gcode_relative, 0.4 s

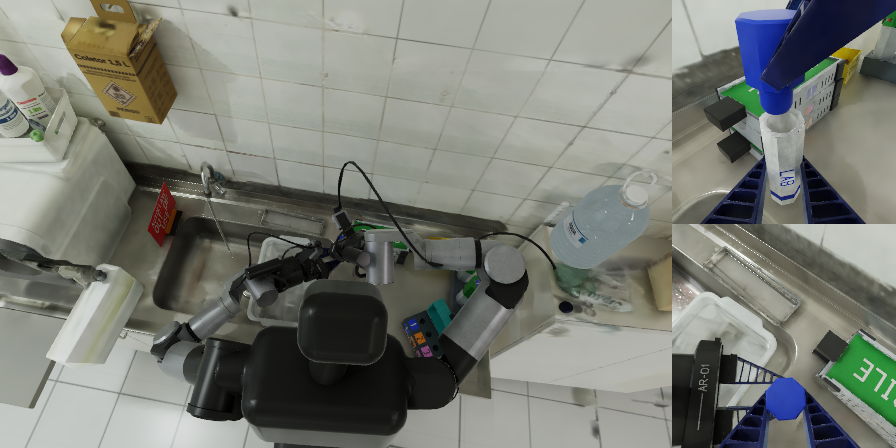R 398 -17 165, 52 35 -78, 55 -84 -1, 27. L 397 -16 77, 51 -82 -26, -85 -52 0, 28. Camera -109 -14 1239, 47 1 -88, 5 -100 1

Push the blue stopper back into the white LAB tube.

T1 G91 G1 X-1.5 Y0.9 Z-6.2 A0.2 B-0.4 C9.4 S13.7
T2 G91 G1 X0.0 Y0.0 Z0.0 A0.0 B0.0 C0.0 S14.2
